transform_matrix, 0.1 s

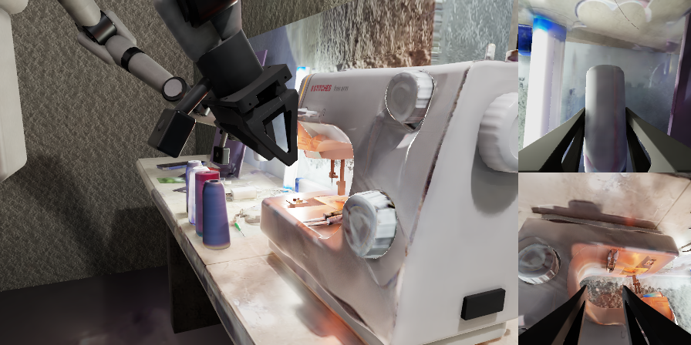R 380 -359 191, 53 11 -84, -20 98 1, 39. L 546 237 132, 78 36 -51, -39 92 4, 43. Camera 225 -769 256, 30 93 -20, 95 -31 0
right matrix: -0.824 -0.196 0.531 0.380 -0.160 0.981 0.112 -0.359 -0.543 0.007 -0.840 0.191; gripper: 0.039
left matrix: -0.483 -0.388 0.785 0.546 -0.162 0.920 0.356 0.237 -0.861 0.044 -0.507 0.132; gripper: 0.043

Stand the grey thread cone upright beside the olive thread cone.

right gripper: 0.040
left matrix: -0.499 -0.051 0.865 0.494 0.052 0.995 0.089 0.193 -0.865 0.089 -0.494 0.118; gripper: 0.000
